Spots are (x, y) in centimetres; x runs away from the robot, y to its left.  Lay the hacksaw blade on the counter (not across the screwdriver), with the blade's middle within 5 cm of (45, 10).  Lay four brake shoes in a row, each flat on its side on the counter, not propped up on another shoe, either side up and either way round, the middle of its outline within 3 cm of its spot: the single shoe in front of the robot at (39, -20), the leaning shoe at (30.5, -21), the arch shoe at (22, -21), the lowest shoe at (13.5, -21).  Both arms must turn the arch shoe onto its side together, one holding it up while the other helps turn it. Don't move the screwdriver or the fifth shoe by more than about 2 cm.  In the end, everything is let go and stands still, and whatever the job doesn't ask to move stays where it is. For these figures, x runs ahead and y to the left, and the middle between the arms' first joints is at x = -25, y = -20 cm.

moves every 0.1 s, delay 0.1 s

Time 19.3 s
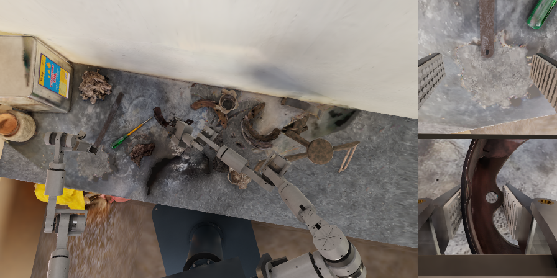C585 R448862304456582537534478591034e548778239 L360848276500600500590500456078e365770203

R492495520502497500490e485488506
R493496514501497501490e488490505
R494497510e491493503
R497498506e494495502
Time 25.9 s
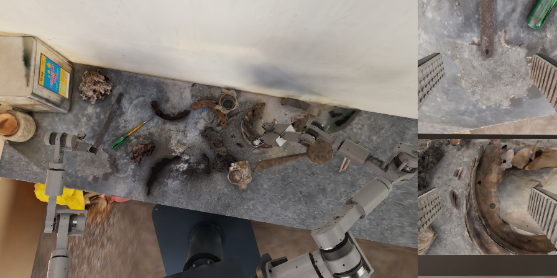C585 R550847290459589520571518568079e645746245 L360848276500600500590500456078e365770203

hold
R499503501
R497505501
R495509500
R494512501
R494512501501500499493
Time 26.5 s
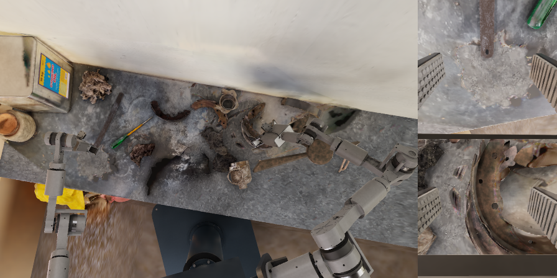C585 R549851290459589519571518568079e643749244 L360848276500600500590500456078e365770203

R494512501501500499493
R494512501500500500485
R496513501500500500491
R497513501500500500495
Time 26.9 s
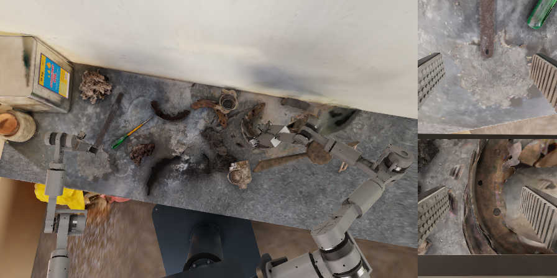C585 R547856290460590520572517568062e640754244 L360848276500600500590500456078e365770203

R497512501
R497510501
R497508501
R498507501
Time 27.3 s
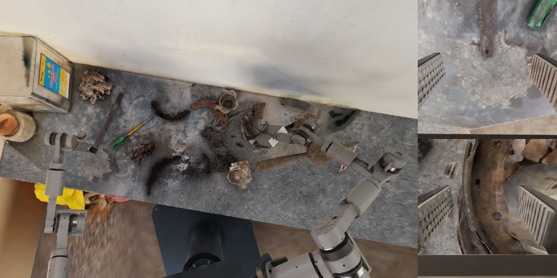C585 R545861291460590520572517568062e638757243 L360848276500600500590500456078e365770203

R498508501
R498507501
R498505500
R499502500500500500460
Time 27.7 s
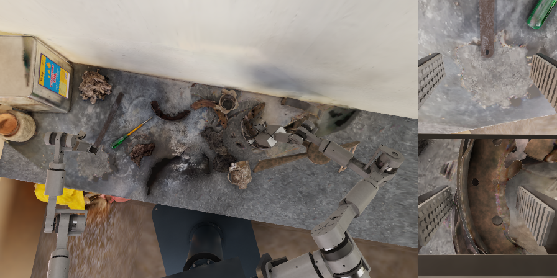C585 R545863291460590520572517568062e637759243 L360848276500600500590500456078e365770203

R500500500500500500460
R500499500500500500460
R501500501500500500460
R500500500500499500460
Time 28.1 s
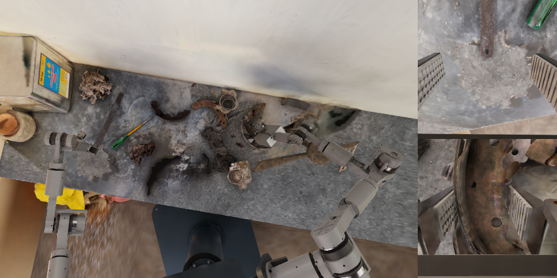C585 R544863291460589520572517568044e637759243 L360848276500600500590500456078e365770203

R501500500500499500460
R501496500
R500493500
R500489501
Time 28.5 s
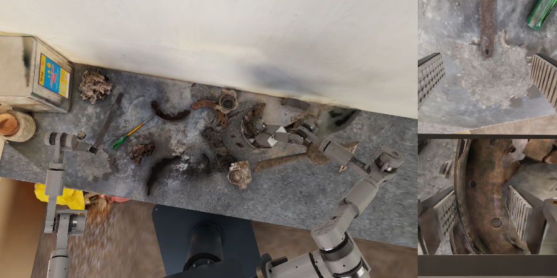C585 R546863291461590519572517568044e637758243 L360848276500600500590500456078e365770203

R499487500
R500489501
R500489500
R500487500
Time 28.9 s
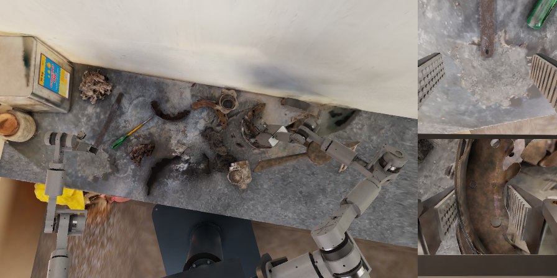C585 R546858291461590519572517568043e639755244 L360848276500600500590500456078e365770203

R499489501
R499489501
R500487500
R500489500
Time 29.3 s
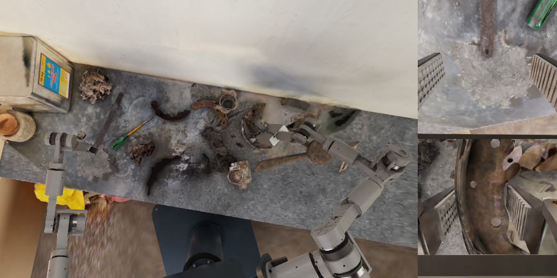C585 R546853291461590519572517568043e640752245 L360848276500600500590500456078e365770203

R500489500
R499486500
R499489501
R500489501
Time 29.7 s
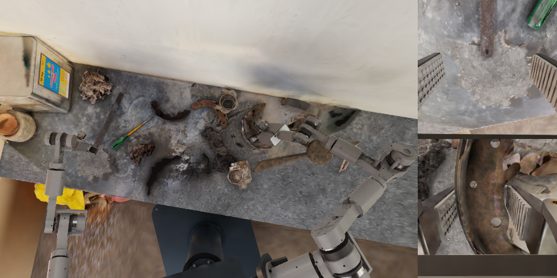C585 R546848291460590519571517568043e641749246 L360848276500600500590500456078e365770203

R500487500
R499489500
R500489500
R500487500
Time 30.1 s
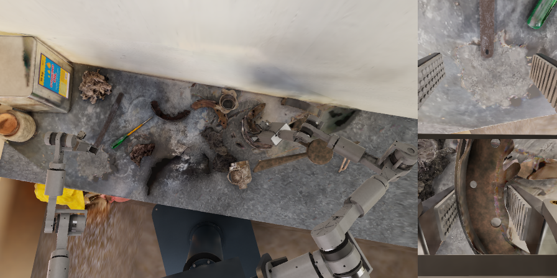C585 R546844291461590519572517568043e642746247 L360848276500600500590500456078e365770203

R500489500
R499489500
R500487500
R500489500e501486506
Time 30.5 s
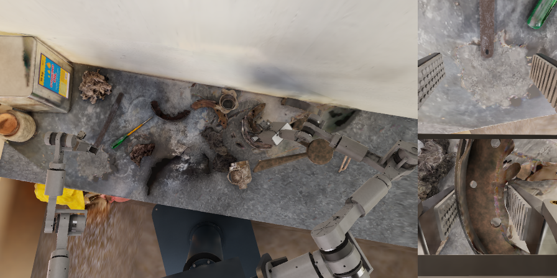C585 R545839291460590519572518567043e643742249 L360848276500600500590500456078e365770203

R500489500e501486507
R500486501
R499489501
R500489500
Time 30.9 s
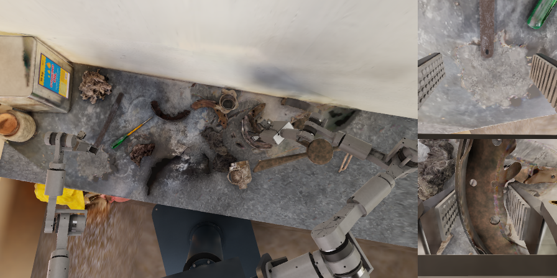C585 R546834291460590519572517567042e644738250 L360848276500600500590500456078e365770203

R500487500
R500489501
R499491501
R500492500
